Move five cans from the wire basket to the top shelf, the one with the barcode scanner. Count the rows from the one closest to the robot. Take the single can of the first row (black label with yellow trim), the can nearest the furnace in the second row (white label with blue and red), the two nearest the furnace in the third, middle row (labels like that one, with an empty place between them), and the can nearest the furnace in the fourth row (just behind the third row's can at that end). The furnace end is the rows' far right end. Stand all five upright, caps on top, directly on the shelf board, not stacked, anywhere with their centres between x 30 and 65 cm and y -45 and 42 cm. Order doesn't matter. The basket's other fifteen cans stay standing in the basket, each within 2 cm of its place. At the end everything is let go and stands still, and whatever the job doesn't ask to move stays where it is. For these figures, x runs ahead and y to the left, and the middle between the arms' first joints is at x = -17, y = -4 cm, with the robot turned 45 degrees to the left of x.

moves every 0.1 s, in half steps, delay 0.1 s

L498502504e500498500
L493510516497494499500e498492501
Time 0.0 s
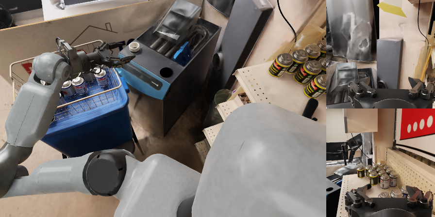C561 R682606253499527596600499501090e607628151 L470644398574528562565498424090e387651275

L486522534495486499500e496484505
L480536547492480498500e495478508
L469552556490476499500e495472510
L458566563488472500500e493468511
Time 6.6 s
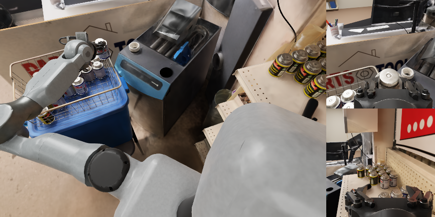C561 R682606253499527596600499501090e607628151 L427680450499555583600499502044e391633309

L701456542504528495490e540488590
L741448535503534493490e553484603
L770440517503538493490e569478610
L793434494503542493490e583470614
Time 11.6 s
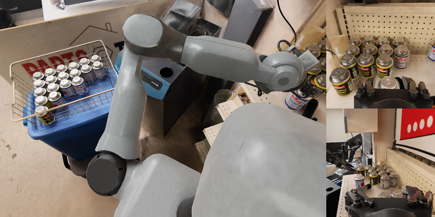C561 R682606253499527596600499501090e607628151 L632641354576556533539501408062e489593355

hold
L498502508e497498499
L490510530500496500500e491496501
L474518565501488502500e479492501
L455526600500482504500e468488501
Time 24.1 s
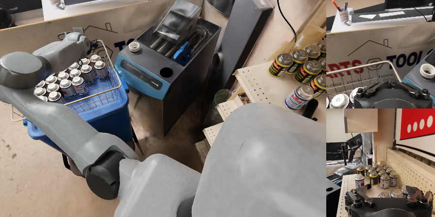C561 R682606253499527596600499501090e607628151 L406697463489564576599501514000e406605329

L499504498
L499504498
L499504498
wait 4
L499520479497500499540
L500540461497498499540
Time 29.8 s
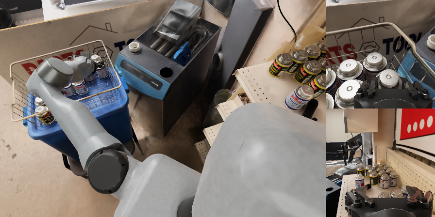C561 R682606253499527596600499501090e607628151 L404736461495569572600499508044e414623343

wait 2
L499496498
L499490498
L499484498
L499478503
L501474506
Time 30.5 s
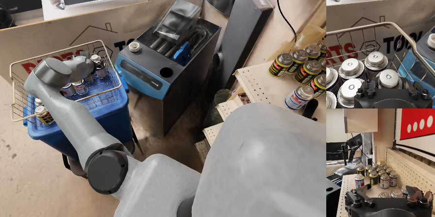C561 R682606253499527596600499501090e607628151 L403735460494570571600500508044e413622342

L504472507
L503480505
L504488507
L503494505
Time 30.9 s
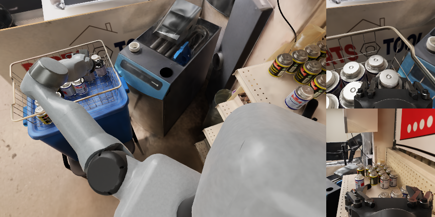C561 R682606253499527596600499501090e607628151 L403732460495570571600499508044e412621341

L501494506
L501494506
L501492506
L503492505
L503494505
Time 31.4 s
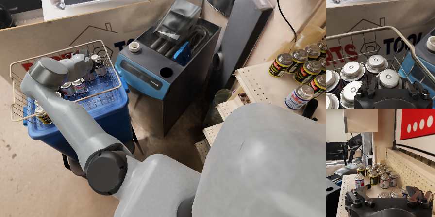C561 R682606253499527596600499501090e607628151 L403732460495570571600499508044e412621341

hold
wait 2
L500482500
L500466500
L500450500
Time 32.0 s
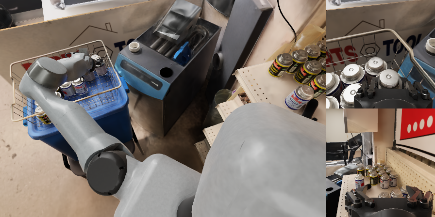C561 R682606253499527596600499501090e607628151 L403728461494569572600500508044e410619339

L502442499
L503434501
L504432500
L502434499
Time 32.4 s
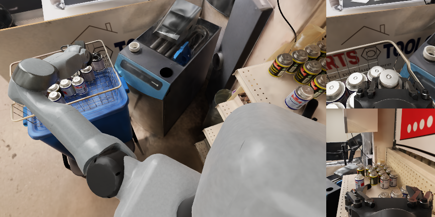C561 R682606253499527596600499501090e607628151 L403716461494570572600500508044e406616333

L503434501
L504432500503500501490
L504432500504502500490
L509434499506504499490
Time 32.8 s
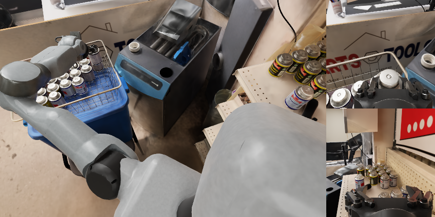C561 R682606253499527596600499501090e607628151 L403702461494569573600500508044e401613327

L508432502510506501490
L520434502512506500490
L527438502512506500490
L537442503512508500490e502462487
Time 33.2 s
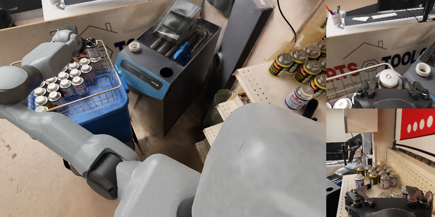C561 R682606253499527596600499501090e607628151 L406689461497563578600500504044e399611322

L544444506513506502490e504464491
L531470500505504501490
L515494498
hold
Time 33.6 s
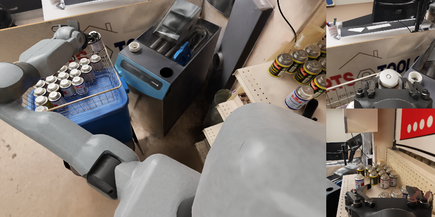C561 R682606253499527596600499501090e607628151 L411682462499559581600500502044e399606320

hold
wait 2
L505494501e501496502
L517476509502504503490e505490504
L536452518505508504490e511478507
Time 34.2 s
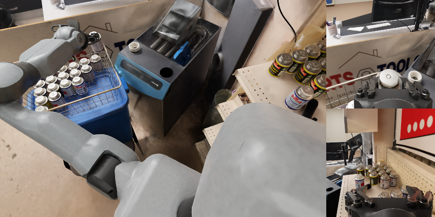C561 R682606253499527596600499501090e607628151 L412681463499559581600501501044e400605321

L560428527506512506490e519468512
L586414530507514508490e526460517
L616402533509518511490e535456523
L650400531509524511490e544452530
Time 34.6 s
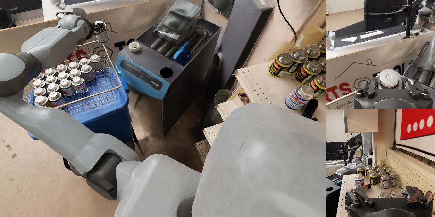C561 R682606253499527596600499501090e607628151 L428665468503555584599507492044e405598324

L685400524507530512490e552452536
L716408514507534512490e563454542
L749420499506538510490e571458548
L775442476502542511490e581466554
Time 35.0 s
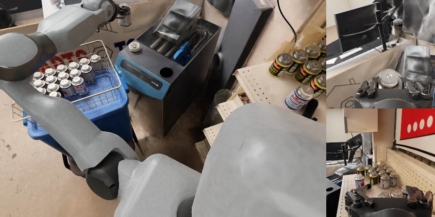C561 R682606253499527596600499501090e607628151 L469646472518551584594516470044e417589332

L796462452501546509490e588474557
L809480423500550507490e595484560
L810500394495550508490e599496559
L806516364493550504490e602508560
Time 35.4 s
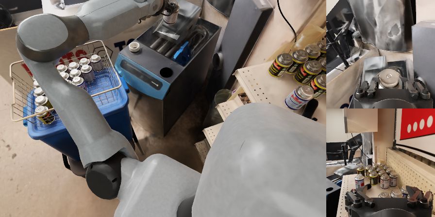C561 R682606253499527596600499501090e607628151 L530641458541554573578521441044e435586343

L790522339491552501490e601518556
L766530318487550498490e598526550
L738528307486548497490e597534544
L706526303486544497490e588540538
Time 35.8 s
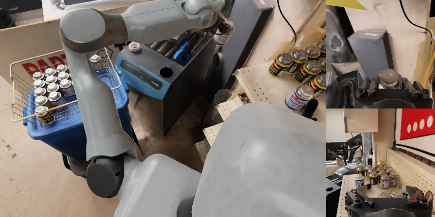C561 R682606253499527596600499501090e607628151 L585646423564559550552515416044e455590353

L672518309487540494490e580542531
L640510322486536492490e571542525
L609504343487530494490e558538519
L581500374490524495490e548534513
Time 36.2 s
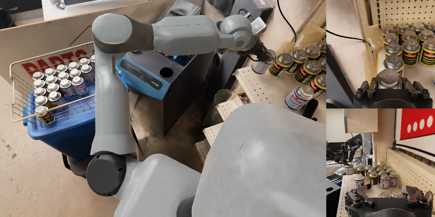C561 R682606253499527596600499501090e607628151 L615648387576559526530505405044e470597359

L555496406492516495490e536526509
L529498447495508499490e519516505
L511498479e507506503
hold
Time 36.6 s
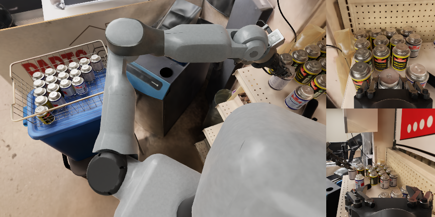C561 R682606253499527596600499501090e607628151 L623648373579559518522500402044e475601360

L498498504
hold
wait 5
L523506503
L548512506
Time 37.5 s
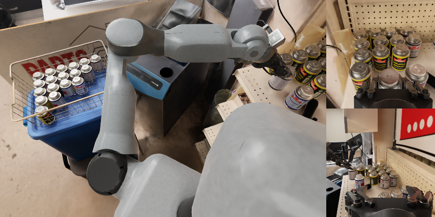C561 R682606253499527596600499501090e607628151 L624648374579559518522500403044e478600360

L551520504e553476487
L540522508e542470484
L523522514
L516522511
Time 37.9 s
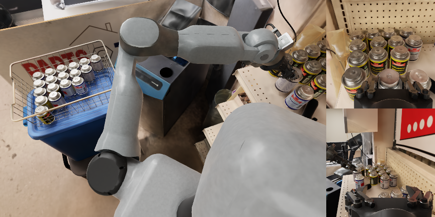C561 R682606253499527596600499501090e607628151 L632652374579559518522500402044e485598358

L510522505
L505520501e511480491
L503510501502500499519e505476490
L500500504503500501519
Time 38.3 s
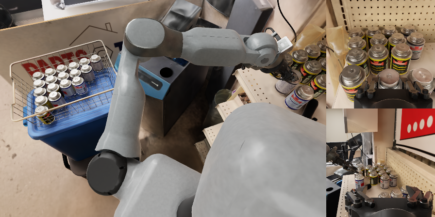C561 R682606253499527596600499501090e607628151 L633656375579559518522500403045e487598358

L501500502502500499517
L498508501500500500506
L497510499
L497510499
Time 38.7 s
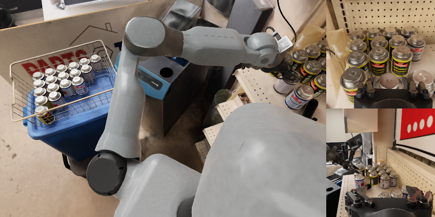C561 R682606253499527596600499501090e607628151 L634655375580558518522500403062e487596357

L497508499
L486482497
L475454494
L466420495
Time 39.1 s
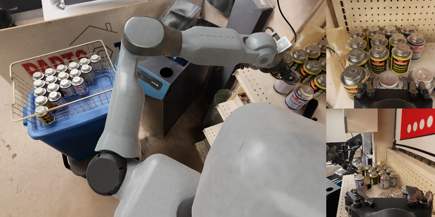C561 R682606253499527596600499501090e607628151 L631652375579559518522500403062e485594356

L462410491e459430471
L477442493e476446475
L491478501
L497506499
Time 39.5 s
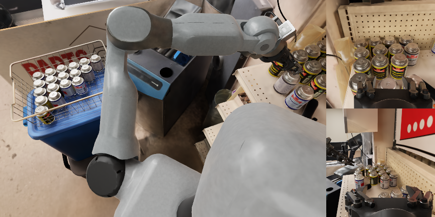C561 R682606253499527596600499501090e607628151 L626641374579558518522500403062e480586353

hold
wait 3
L497502507e500498500
L488510519501498502500e495496499
L475518536500494504500e489494497
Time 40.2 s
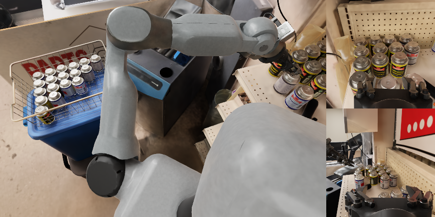C561 R682606253499527596600499501090e607628151 L625642375579559518523500403062e479585353

L461526556500490504500e484490496
L447534574500486504500e475486494
L430544589501482506500e470484493
L413550599500478507500e466482490
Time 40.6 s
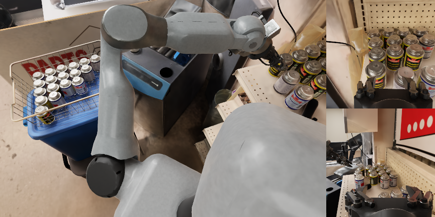C561 R682606253499527596600499501090e607628151 L615649388575561526532501405062e474583352

L394554611500476507500e461480489
L374556620500474507500e457480486
L356558625499470505500e453480484
L334558628499466505500e450482483
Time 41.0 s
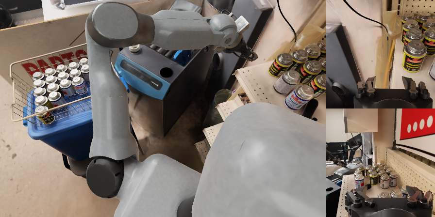C561 R682606253499527596600499501090e607628151 L591660412566564538549502413062e466580349

L316558625499466505500e446482481
L298556618499464505500e445484479
L279556610498460504500e444484478
L265554598497460502500e443486476
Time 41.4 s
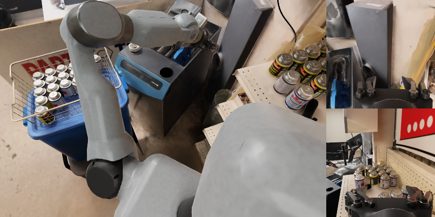C561 R682606253499527596600499501090e607628151 L552671436553566553569502428062e455577346

L251554583497458502500e442490474
L242554565497458502500e441492472
L242554541498458501500e443494471
L239554520498458501500e443498471
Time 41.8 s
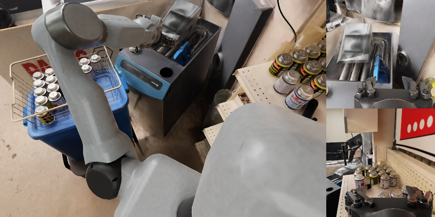C561 R682606253499527596600499501090e607628151 L501682450535567565588501452062e444575340

L242556499496458500500e444500473
L250556481497458499500e447504474
L260556463498460501500e449506474
L274556443496462500500e452508475
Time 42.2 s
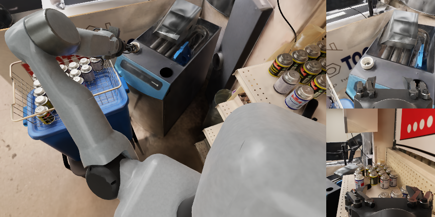C561 R682606253499527596600499501090e607628151 L450694448515568571598500479062e433576335

L291552432496466500500e455508476
L307550425498468501500e459510478
L327550418498468501500e463512481
L349548413496472500500e465512481
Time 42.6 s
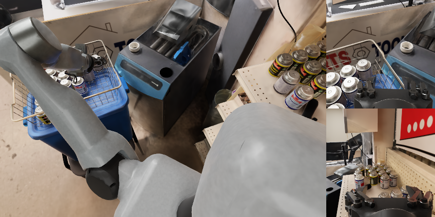C561 R682606253499527596600499501090e607628151 L410704433498570572600500503062e425578331

L370542417496476500500e471512483
L389534425497480502500e475510485
L412528432498484501500e478510487
L432522445498486501500e485508490
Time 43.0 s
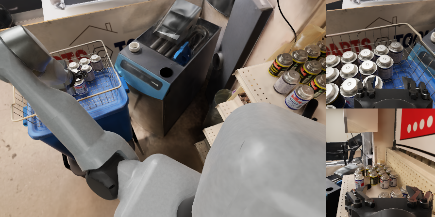C561 R682606253499527596600499501090e607628151 L387711418487571569598501517062e420580328

L452518459498490501500e489506493
L475508478e492504495
L492502491e496500498
hold
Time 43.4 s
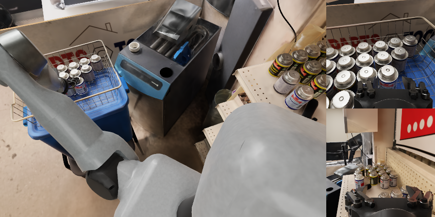C561 R682606253499527596600499501090e607628151 L381714412483572568598502522062e418582327

hold
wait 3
L496518516
L492538533
L489550539
